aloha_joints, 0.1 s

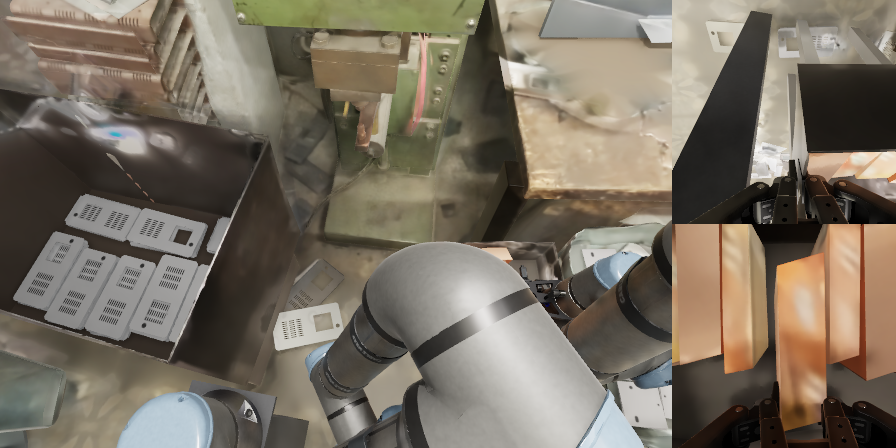R joints -67 -127 -150 9 97 -75, 335 -269 -132, -1 13 -99, 99 13 1, 33. L joints -144 -146 -144 57 73 -160, 95 -191 -98, 11 -64 -76, 99 17 0, 6. Camera 60 57 762, 45 14 -88, 18 -98 -7
[-2.516, -2.542, -2.511, 0.994, 1.278, -2.792, 0.06, -1.175, -2.212, -2.613, 0.152, 1.695, -1.308, 0.37]

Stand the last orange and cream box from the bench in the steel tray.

[-2.516, -2.542, -2.511, 0.994, 1.278, -2.792, 0.00, -1.175, -2.235, -2.607, 0.170, 1.695, -1.299, 0.56]
